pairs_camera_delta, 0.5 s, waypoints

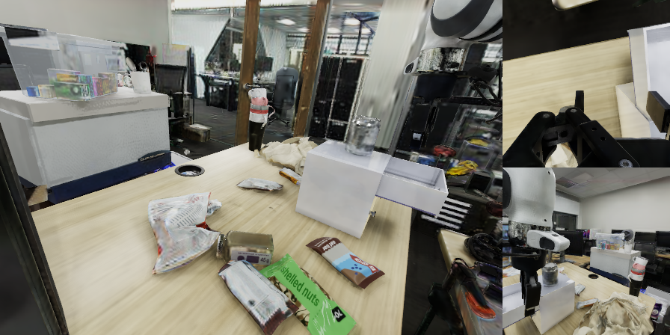R 417 -55 609, -9 96 26, -69 13 -71, 64. Camera 334, 10 -92 -39

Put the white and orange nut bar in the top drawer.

position x=-164 y=-15 z=+136 rotation rx=-3.4 ry=+11.6 rz=-2.0 grip=-1
